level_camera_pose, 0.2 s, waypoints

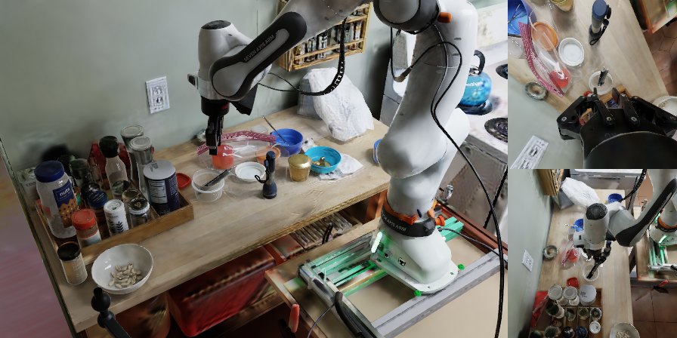R -106 742 1094, -6 100 0, -13 0 -99, 40. Camera 915, 0 60 80, 100 0 0
R473686524494600500487500401040

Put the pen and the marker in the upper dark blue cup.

R474685521499600500487500401040
